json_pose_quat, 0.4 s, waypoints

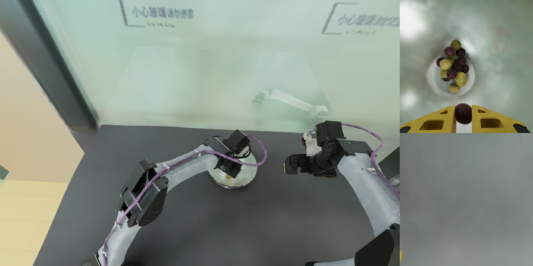R 329 -323 186, 34 -1 -94, -3 -100 0, 92. L 372 -80 107, 35 -30 -89, -62 -79 2, 7. Camera -74 36 826, 65 2 -76, 5 -100 2
{"right": {"position": [0.329, -0.323, 0.186], "rotation": [0.005, 0.985, -0.014, 0.173], "gripper": 0.092}, "left": {"position": [0.372, -0.080, 0.107], "rotation": [0.085, 0.919, -0.316, 0.220], "gripper": 0.007}}

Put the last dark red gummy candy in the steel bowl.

{"right": {"position": [0.329, -0.324, 0.186], "rotation": [0.005, 0.985, -0.015, 0.173], "gripper": 0.093}, "left": {"position": [0.426, -0.102, 0.034], "rotation": [0.077, 0.922, -0.300, 0.233], "gripper": 0.022}}
